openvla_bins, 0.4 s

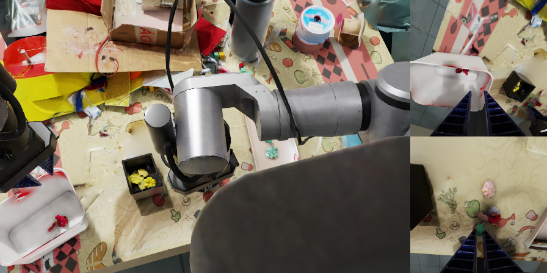R 3 98 829, 0 36 93, 92 -37 14, 11. L -267 65 702, 0 36 93, 70 -67 26, 23. Camera 836, 0 -36 -93

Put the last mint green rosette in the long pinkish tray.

128 119 104 128 128 128 0 128 128 128 128 128 128 55
